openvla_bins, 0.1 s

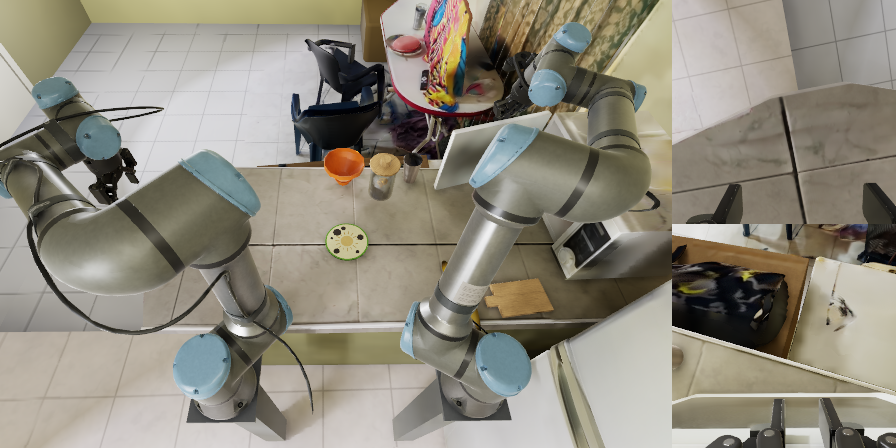R 509 -326 1127, -11 31 95, 95 -24 19, 26. L -549 -79 966, -1 57 82, 16 -81 56, 79. Camera 997, 1 -57 -82

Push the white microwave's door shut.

128 132 126 126 125 123 76 128 128 128 128 128 128 232
